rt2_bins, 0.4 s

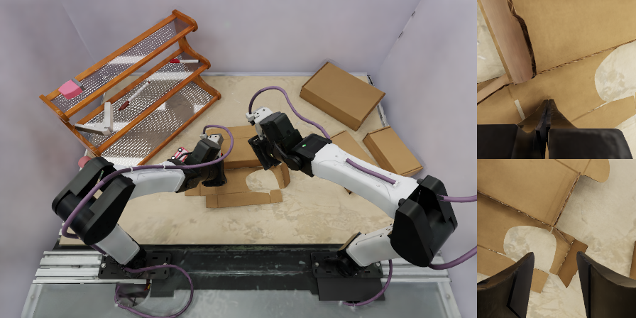R 306 -86 137, 61 25 -75, 52 -84 15, 50. L 274 56 19, 47 -40 -79, -15 -92 37, 0. Camera -114 13 861, 48 -1 -88, 0 -100 1

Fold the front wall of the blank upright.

0 111 121 124 135 129 183 89 128 128 128 128 128 128 255
